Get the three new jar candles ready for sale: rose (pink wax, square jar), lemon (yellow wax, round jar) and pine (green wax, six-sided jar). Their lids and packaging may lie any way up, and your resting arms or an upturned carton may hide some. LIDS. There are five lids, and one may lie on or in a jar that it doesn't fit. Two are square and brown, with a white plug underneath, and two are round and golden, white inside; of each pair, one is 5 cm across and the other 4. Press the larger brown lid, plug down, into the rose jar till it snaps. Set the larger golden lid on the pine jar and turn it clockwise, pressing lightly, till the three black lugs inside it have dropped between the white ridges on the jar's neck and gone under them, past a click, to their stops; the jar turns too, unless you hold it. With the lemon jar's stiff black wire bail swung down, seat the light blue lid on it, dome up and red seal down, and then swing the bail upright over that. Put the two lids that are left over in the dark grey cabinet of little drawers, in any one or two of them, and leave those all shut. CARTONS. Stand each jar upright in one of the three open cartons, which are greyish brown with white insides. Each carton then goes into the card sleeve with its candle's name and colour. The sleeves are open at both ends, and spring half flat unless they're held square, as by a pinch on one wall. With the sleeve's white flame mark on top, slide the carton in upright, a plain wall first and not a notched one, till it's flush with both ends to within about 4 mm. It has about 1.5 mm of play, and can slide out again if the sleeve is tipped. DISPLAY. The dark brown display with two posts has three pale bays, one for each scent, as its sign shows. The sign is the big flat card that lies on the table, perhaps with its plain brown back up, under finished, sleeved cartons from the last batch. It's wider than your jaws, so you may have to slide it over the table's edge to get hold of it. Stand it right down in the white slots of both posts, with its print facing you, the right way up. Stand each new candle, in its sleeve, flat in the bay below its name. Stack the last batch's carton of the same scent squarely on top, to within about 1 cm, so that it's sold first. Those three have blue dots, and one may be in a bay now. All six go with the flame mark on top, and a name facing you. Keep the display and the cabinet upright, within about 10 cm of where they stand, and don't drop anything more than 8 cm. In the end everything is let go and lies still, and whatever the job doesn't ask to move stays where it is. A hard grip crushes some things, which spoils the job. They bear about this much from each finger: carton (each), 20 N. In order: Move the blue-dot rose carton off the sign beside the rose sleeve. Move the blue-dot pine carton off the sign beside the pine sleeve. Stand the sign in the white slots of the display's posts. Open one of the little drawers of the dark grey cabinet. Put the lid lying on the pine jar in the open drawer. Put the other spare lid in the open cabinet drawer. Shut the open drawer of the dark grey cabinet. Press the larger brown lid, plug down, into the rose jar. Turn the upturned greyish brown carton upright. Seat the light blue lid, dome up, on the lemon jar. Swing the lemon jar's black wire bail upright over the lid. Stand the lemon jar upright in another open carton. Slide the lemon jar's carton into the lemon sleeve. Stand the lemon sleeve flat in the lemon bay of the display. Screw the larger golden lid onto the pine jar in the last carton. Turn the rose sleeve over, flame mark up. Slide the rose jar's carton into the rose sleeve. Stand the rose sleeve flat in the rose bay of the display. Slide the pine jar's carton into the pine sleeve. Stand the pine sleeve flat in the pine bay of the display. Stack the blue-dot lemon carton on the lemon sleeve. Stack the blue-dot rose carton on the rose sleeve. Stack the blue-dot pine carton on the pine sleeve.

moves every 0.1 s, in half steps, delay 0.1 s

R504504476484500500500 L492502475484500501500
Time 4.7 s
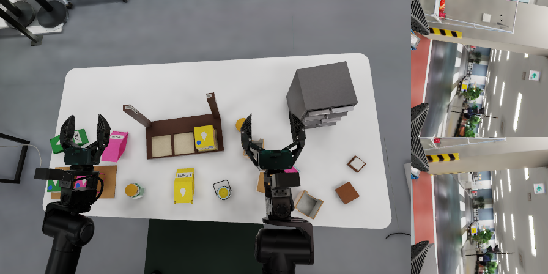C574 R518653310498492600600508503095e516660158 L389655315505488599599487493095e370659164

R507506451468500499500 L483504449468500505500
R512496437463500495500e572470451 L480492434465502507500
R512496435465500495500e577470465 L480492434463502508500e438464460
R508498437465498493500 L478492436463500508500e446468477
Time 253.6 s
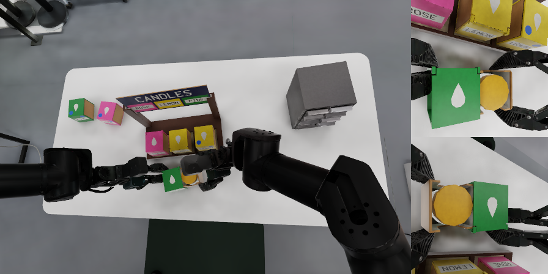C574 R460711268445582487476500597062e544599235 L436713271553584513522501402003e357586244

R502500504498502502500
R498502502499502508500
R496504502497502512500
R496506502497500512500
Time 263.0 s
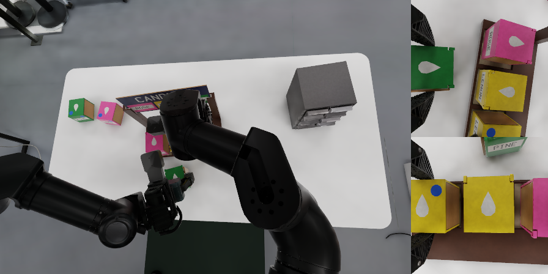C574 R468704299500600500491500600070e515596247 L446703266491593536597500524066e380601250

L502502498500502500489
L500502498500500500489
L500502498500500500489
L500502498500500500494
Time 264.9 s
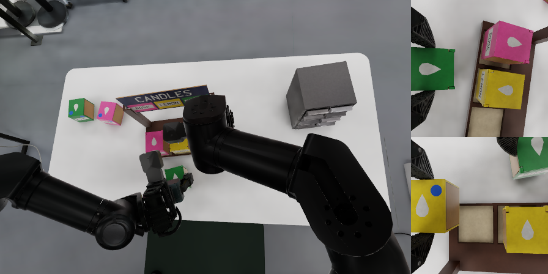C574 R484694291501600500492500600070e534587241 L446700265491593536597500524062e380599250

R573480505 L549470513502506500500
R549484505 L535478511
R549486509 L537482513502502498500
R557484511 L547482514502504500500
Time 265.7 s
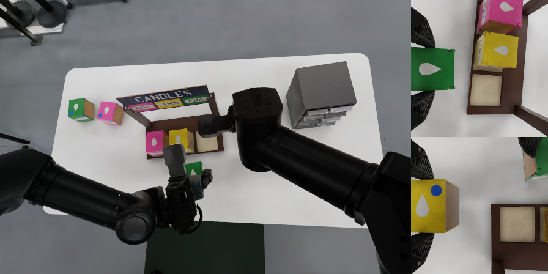C574 R507689293500600500491500600070e548583233 L462694268493593536599500517062e391597251

R562482514 L543480532
R545486512 L536482545502504498500
R535488511e519506484 L530484561502506498500
R523492508e513506489 L517484579
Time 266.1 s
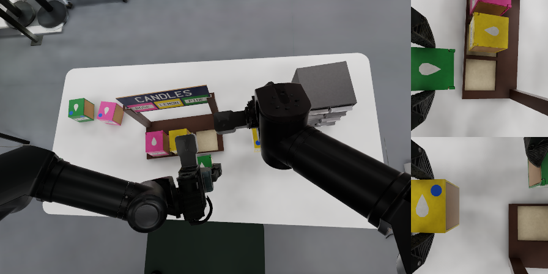C574 R517686294500600500491500600070e553582229 L470692275495593536599500512062e395596251

R507496505 L506488582502502500500
R496498502 L498490564e494512499
R498496504 L497490558e492516499
R498496504 L499498548500500498500
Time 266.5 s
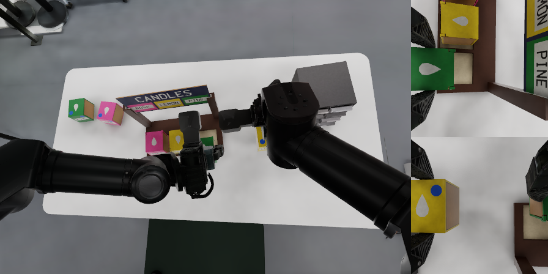C574 R519686295500600500492500600070e554583228 L471691288496593537600500510062e396595251

R498496504 L497496549
R498498502 L496494541
L499492532
L500496524e498516498
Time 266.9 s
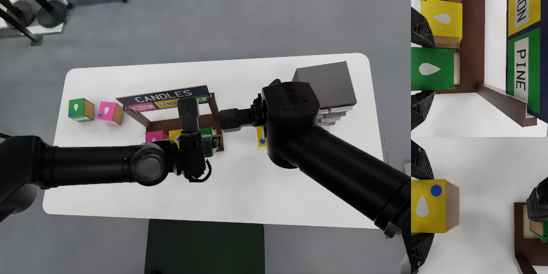C574 R519686295500600500492500600070e554583228 L470692296497593537600500509062e395597251

L500500520e496522496
L497506514
L497506514500500500500
L499500512
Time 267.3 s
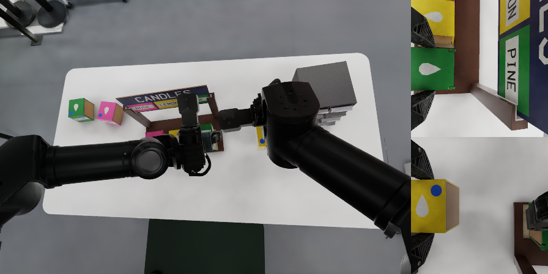C574 R519686295500600500492500600070e554582228 L469693299497593537600500509062e395600251

L501504506
L500508504e498520496
L500506502e496520496
hold
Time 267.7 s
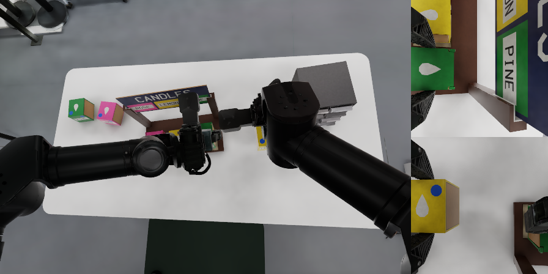C574 R519686295500600500492500600070e554582228 L469694300497593538600500508062e396601250

L500496502
L498494504
L498494504
L500496504
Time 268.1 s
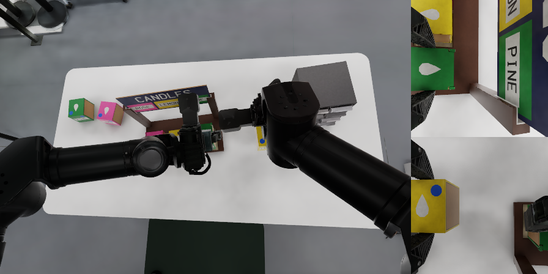C574 R519686295500600500492500600070e554582228 L469695300497593537600500509062e395602250

L500496502
hold
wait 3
L500510500
L500518500
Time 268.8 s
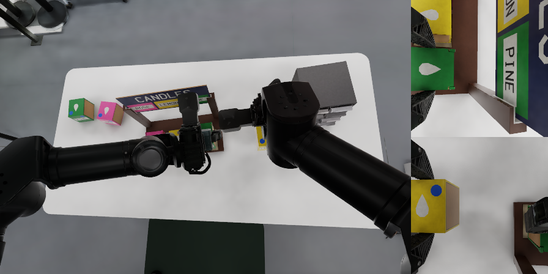C574 R519686295500600500492500600070e554582228 L469694300497593538600500509062e395602250

L500524498
L500522498
L500516498
L500516498e499524494
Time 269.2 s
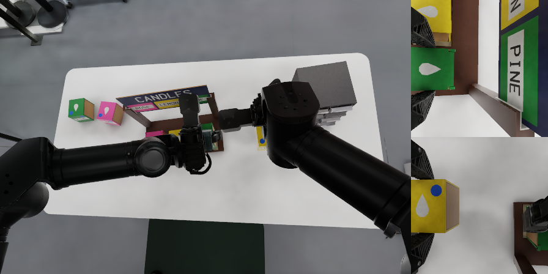C574 R519686295500600500492500600070e554582228 L469697301497593538600500509062e396604250

L502518498e499528494
L499520494
L500512496498498500514
L500506498498500500508
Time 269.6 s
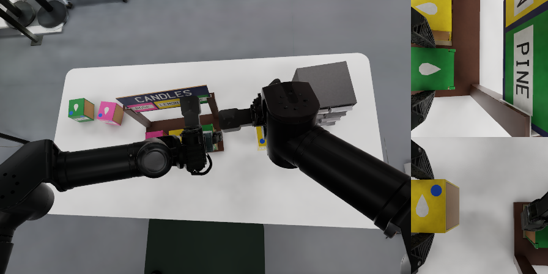C574 R519686295500600500492500600070e554582228 L469700300497593538600500509062e396607249

L502504498500500500506
L500504498
L502504496
L499506494
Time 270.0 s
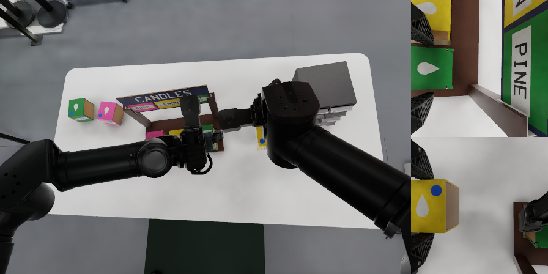C574 R519686295500600500492500600070e554582228 L469700301497592538600500510070e396608249

L500506496
L500504498
hold
hold
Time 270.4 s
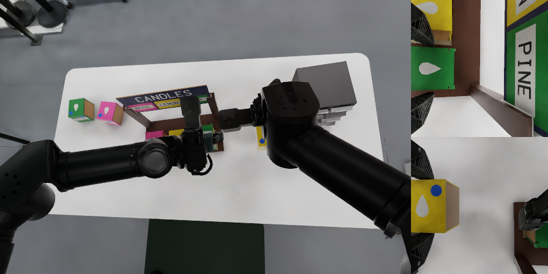C574 R519686295500600500492500600070e554582228 L469700300497593538600500509070e396608249

hold
L501484494
L501470488
L490446483500500498509
L478434480500502498509
L433450488502504500507
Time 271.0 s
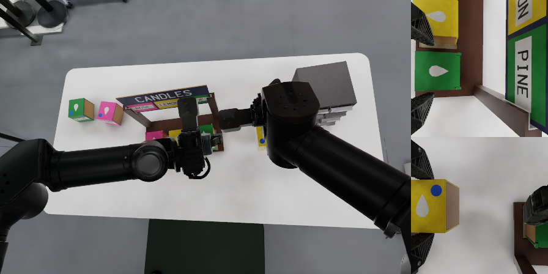C574 R519686295500600500492500600070e554582228 L468694297497593537600500509073e391605249

L393474496502506500500
R474492498 L365490501500506500500
R449486497 L365492501502508500500
R413476496 L367492498502510500500
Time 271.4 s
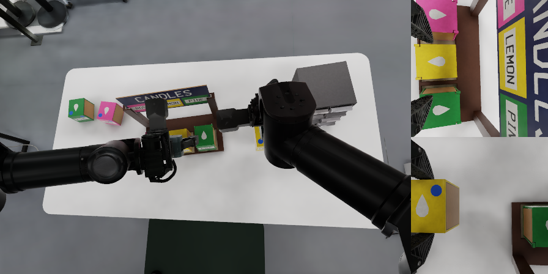C574 R516685295500600500492500600070e552582229 L447689296499593538600499504078e371600247

R395472496 L367494496502510500500e389458456
R379472495 L365494499502510502500e397458447
R381476495 L363494499502512502500
R381488495500496500500 L368496504502510500500
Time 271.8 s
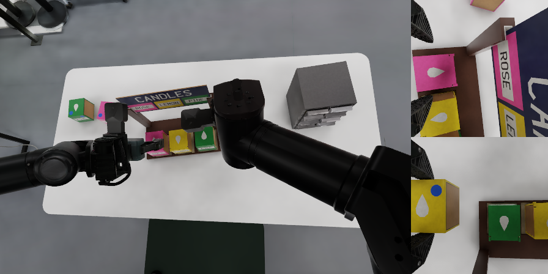C574 R495680294500600500492500600070e543581236 L422689295503592539600499495078e349593238

R381494497e425522539 L371498512502508502500
R382500505e417530536 L382500531502508502500
R378504507 L390502548502506500500
R379504511 L401504576502502502500
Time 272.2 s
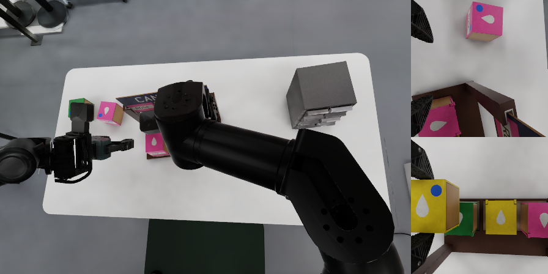C574 R471678294500600500491500600070e527584244 L398689298506592539599499487078e336590228

R381504513498498502500 L408508591502500502500
R407510511 L427508595
R432514508 L434510589502500502500e538488537
R468516505 L456508564e533490531
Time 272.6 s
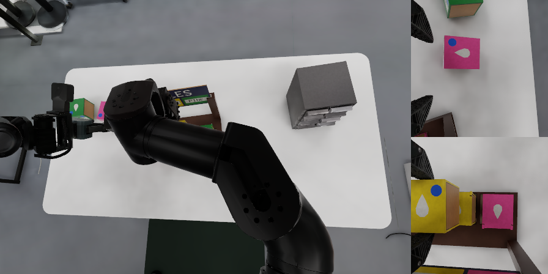C574 R450679296499600500489500599070e509587248 L382692315507592539599498485078e338588230

R490514501 L462504546
R504510502e502518500 L482500522
R504506502e502516500 L493500509
R504504498
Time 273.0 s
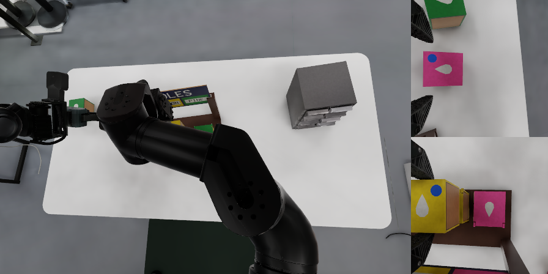C574 R447681297499600500489500599070e505590248 L377692322507591540599500485078e343587234

R504502500
R504502502
R506502501
R504500502
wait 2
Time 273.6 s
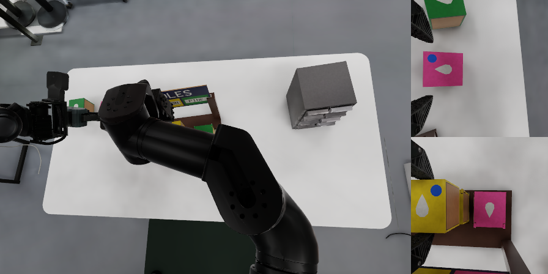C574 R448682297499600500489500599070e505591248 L377692322506591540599500485078e343588235

hold
R500514502 L501516508
R498524502 L503528514
R496526500 L503530512
R494518499 L501524510
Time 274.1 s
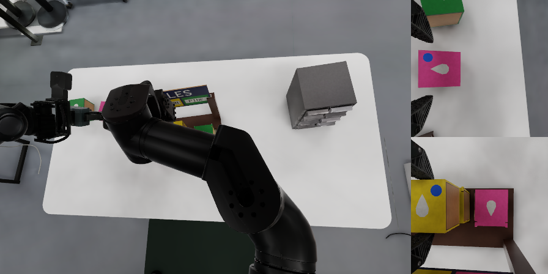C574 R448684297499600500490500600070e505592248 L377696324507591540599500485078e345589236

R496512498 L499520510
R496508498 L501518508
R496506498 L501512506
R496504498 L501512506
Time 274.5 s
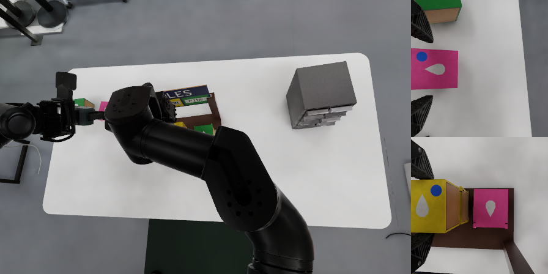C574 R448686297499600500490500600070e504593248 L378699326506591540599500485078e347591238

R496502498e498514498 L499512506
Re500516498 L501514506
R495502494 L501514506
R500500500500500498514 L500508504500500500494
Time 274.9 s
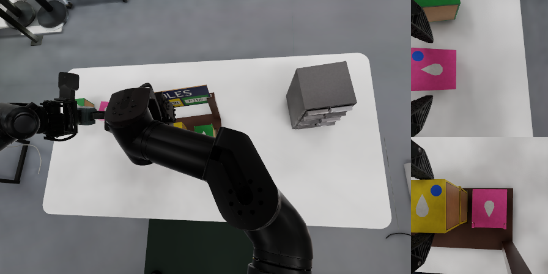C574 R447687297499600500490500599070e504595248 L378702327506591540599500485078e349593239

R502500500500500498512 L500504502500500500494
R500500500502500498510 L500500502500500500489
L500500500500500500489
L500500500500500500489
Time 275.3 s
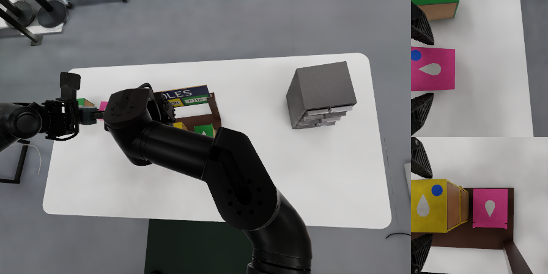C574 R447686297500600500490500599081e504595248 L378703327507591540599500485070e350593239

L500500500500500500489
L500500500500500500489
L500500500500500500489
L500500500500500500494
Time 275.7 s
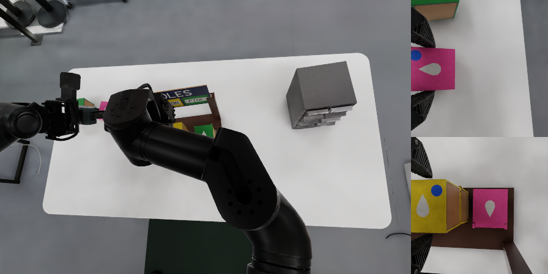C574 R448687297500600500490500599081e504595248 L378703327507591540599500485062e350593239

L500500500500500500494
L500500500500500500494
L500500500500500500504
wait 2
R500488500 L500484500
R500474500 L500470500
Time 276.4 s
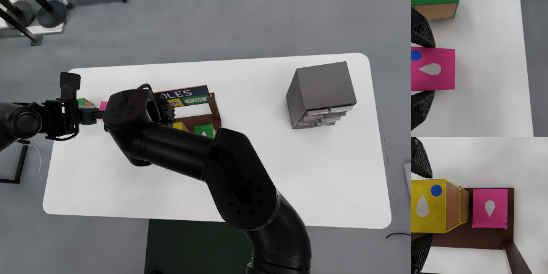C574 R447686297501600500490500599081e504595248 L378703327506592540599500485062e349593239

R502454502 L512448481
R506444503 L525434462502498500500
R528454499500502504500 L537440448
R548470496501502508500 L538448450502498498500
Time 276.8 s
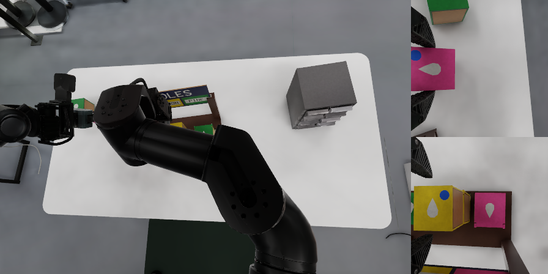C574 R448678296500600500489500599081e506591248 L380694321505592539599501486062e344589235

R562480492501504508500 L537454448
R542486494 L527466467
R545488492501504506500e561506486 L527466467502498498500
R561488486501504508500e580510478 L528462459
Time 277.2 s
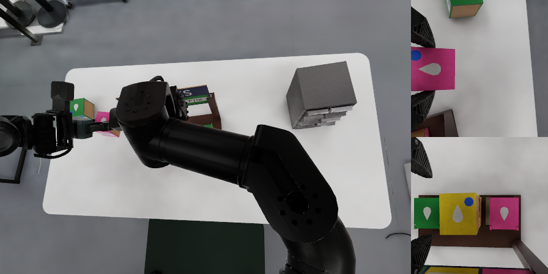C574 R457675294496600500491500600081e519589246 L385688311505592539599500487062e338586230

R579490483499506510500 L538458450502498498500
R555492487499504506500 L527466467
R553496489501504506500 L529468471502498498500
R561498484501502508500 L535464469502494500500
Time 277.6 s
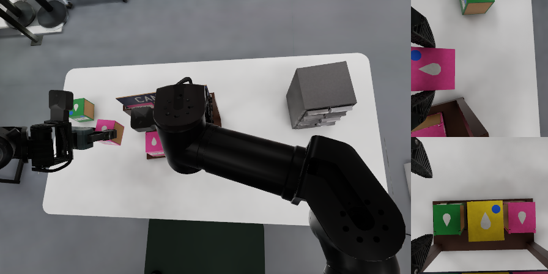C574 R468673292491600500494500600081e532590242 L390683303504592539599500489062e334585226

R577500483499506510500 L545462462502494498500
R555502487501504508500 L534470473
R555504489501504506500 L541478488502494500500
R563504484499502508500 L554480501502488500500
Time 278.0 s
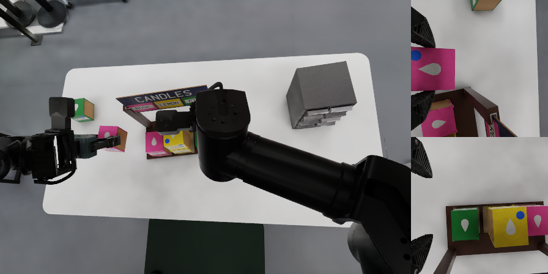C574 R480673289485599501496499600081e547590234 L397677296502592539600500494062e333584225

R577504485499506510500 L572482499502490498500
R557506487499504506500 L552488499502492500500
R555506487501504506500 L556494501502494500500e535492533
R563504484501504508500 L567498504500492500500e546494542
